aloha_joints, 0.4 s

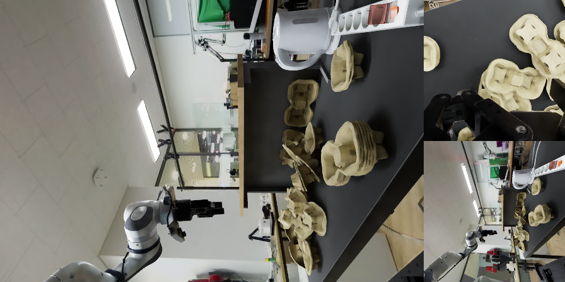R joints 15 -15 8 -130 -2 118 40, 445 180 358, 5 -4 -100, 30 95 -2, 82. Camera -30 -588 298, 73 68 11, 7 9 -99
[0.260, -0.255, 0.141, -2.269, -0.028, 2.051, 0.703, 0.93]

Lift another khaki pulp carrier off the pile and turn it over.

[0.174, 0.081, -0.026, -2.377, 0.683, 2.301, 0.403, 0.93]
